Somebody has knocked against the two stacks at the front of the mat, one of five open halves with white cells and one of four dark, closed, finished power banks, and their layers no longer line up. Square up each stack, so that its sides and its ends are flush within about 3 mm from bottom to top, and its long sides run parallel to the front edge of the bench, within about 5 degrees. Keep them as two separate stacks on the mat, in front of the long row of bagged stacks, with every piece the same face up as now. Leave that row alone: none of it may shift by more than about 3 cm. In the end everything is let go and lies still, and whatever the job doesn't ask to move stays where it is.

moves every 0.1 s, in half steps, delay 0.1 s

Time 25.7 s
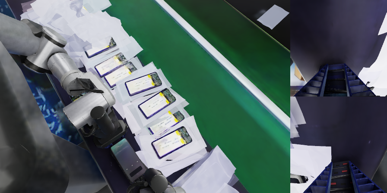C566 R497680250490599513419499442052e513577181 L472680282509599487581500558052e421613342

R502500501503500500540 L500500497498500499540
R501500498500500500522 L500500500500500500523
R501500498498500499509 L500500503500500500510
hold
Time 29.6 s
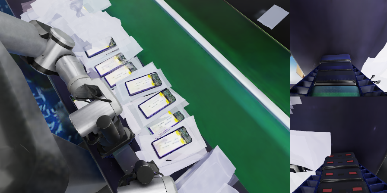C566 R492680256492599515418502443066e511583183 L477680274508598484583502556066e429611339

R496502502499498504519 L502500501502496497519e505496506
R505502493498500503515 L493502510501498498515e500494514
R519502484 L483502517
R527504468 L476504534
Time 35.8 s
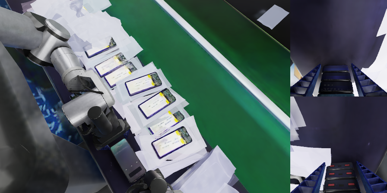C566 R496680250491599514418500442075e511578180 L472680282510599487581500558075e424610345

hold
hold
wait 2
R492500511 L508500489
R486498520 L514500480
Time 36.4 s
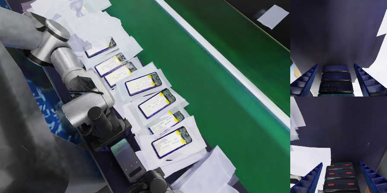C566 R495680250491599513418500443084e511579180 L473680281510599487581500558084e425610344

R484496523 L514500480
R487498518 L511500488
R490500515 L510500490
R491500513 L507500490
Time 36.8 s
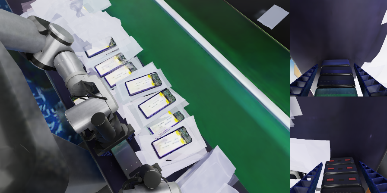C566 R493680254491599514418500442084e511582182 L476680277510599487581500558084e428610341

R494498508 L505500493
R493498510 L506502495
R492500511 L506502495498500499500
R491500513502498501500 L506502492
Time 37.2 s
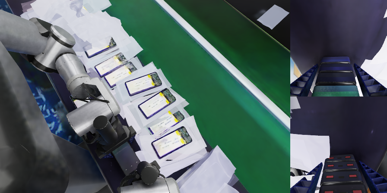C566 R492680255491599514418500442084e510583183 L477680276510599486581500558084e429610340

R495500507502498501466 L503502495500500500466e510494502
R499500502502500501466 L501500498500500500466e509494504
R497500500500500500479 L502500501500500500479
R497500500500500500485 L499500502500500500485
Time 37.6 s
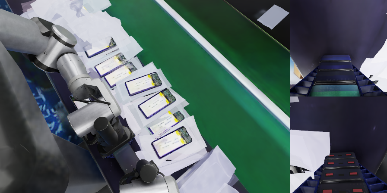C566 R491680256490598514419501442066e510584183 L477680275510598486581500558066e430610340

R497500500499500502485 L499500502500500500485
R497500500499500502485 L500500500500500500485
hold
hold
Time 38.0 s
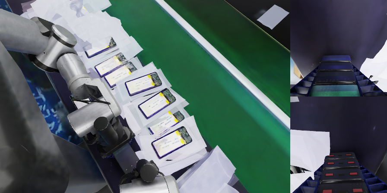C566 R491680256490599514419500442066e510584184 L477680275510598486581500558066e430610340

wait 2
R498500499500500500519 L500500500500500500519
R498500499502500501519 L502500501500500500519
R500500500500500500514 L500500500500500500514
hold
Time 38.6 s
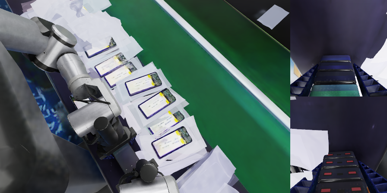C566 R491680256489598514418499442083e510584184 L477680275510598486581500558083e430610340

hold
hold
hold
R510488490500500503520 L490484515496500502520
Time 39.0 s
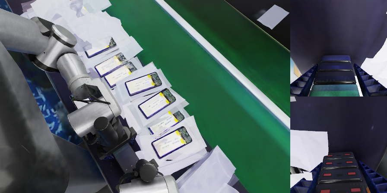C566 R491680256490599514418499442083e511584183 L477680275510598486581500558083e430609341

R518476478499500504520 L478466531494500505520
R526456474496500509511 L474442545489500509511
R525440478495500514500 L475422546482500512500
R531432490495500514500 L481416555482498512500
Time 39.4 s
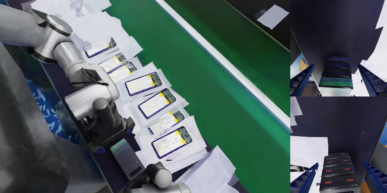C566 R494672251482598511419491442103e514575182 L471669283502597477581512558103e426606351

R524430497496500517500 L483418559483498510500
R526432508496502517500 L482426568484498509500
R526434516494502515500 L480432574484498509500
R522444525495502514500 L481450569488498506500
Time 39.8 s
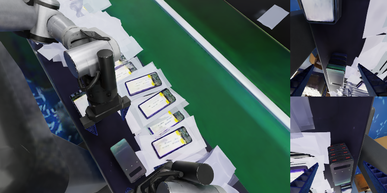C566 R497659251470595508420480443103e519566183 L467655294495594466579524556103e420599362

R520456531498502510500 L483466566491496503500
R515464530499500512500 L483472556491498503500
R515468535500500510500 L483478559493498503500
R516472540500502507500 L481484565493496503500
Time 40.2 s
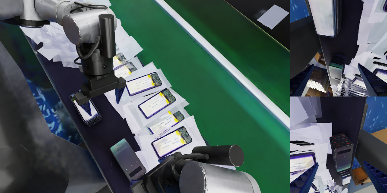C566 R500650257461592507422471444103e523566188 L463648307493591460578530555103e411592370

R513476541500502507500e512526532 L481488565493496503500
R513484544500502507500e509530536 L483492563
R511490544501502506500 L483496559497496500500
R511492537502502504500 L484498550
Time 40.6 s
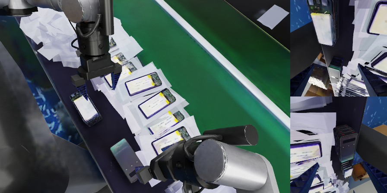C566 R503646266457590507423468445103e525571194 L459646320492589456577533554103e402586375

R508494527 L489498541497498500500
R504498522500500503500 L492498533
R502500518 L493500527
R502500514 L492500521
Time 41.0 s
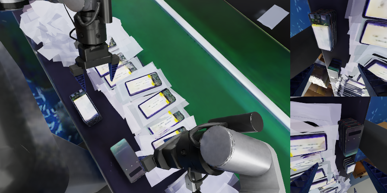C566 R505645272455589509423467445103e527573199 L457645328493589455577534554103e397583376

R502500511 L495500518498498499500
R501500508500500503500 L495500514
R500500507 L496502512
R500500507 L496500512
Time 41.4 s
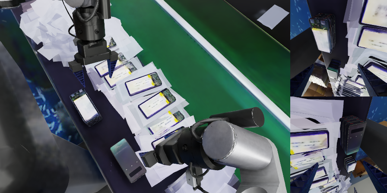C566 R505645274454589509424466445103e527574201 L456645331493589454577534554103e395581377

R501500508 L495500514
R501502506 L496500512
L498500506
hold
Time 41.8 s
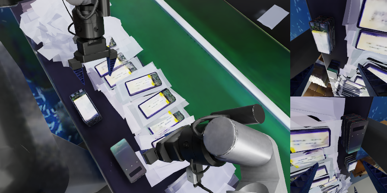C566 R505645276454588509424466445103e528575203 L455645333494589454577534555103e394581377

hold
hold
hold
hold
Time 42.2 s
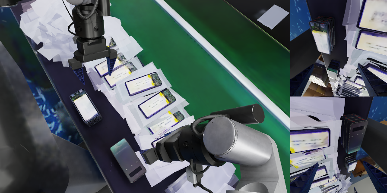C566 R505645276454588509424466445103e528575203 L455645333494589454577534555103e394581377

hold
hold
hold
hold
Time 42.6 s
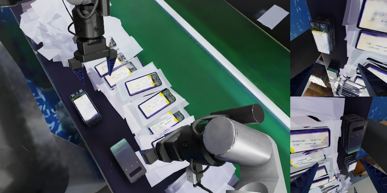C566 R505645276454588509424466445103e528575203 L455645333494589454577534555103e394581377

hold
hold
hold
hold
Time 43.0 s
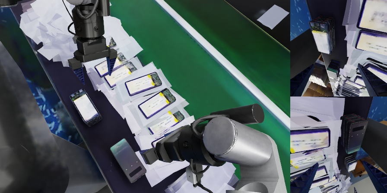C566 R505645276454588509424466445103e528575203 L455645333494589454577534555103e394581377

done
